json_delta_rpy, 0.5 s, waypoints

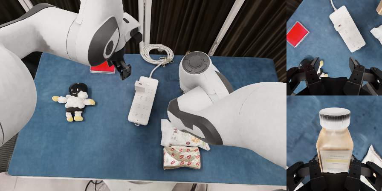R 504 -202 108, 14 -21 -97, -82 -58 0, 50. L 528 88 264, 1 -1 -100, -73 -69 0, 62. Camera 172 -4 855, 40 0 -91, 2 -100 1

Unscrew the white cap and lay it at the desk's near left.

{"right": {"position": {"x": 7.6, "y": 35.7, "z": 24.2}, "rotation": {"roll": -27.4, "pitch": -18.2, "yaw": 19.4}, "grip": 0.12}, "left": {"position": {"x": 15.1, "y": -117.6, "z": 25.6}, "rotation": {"roll": 0.1, "pitch": 0.4, "yaw": -21.5}}}
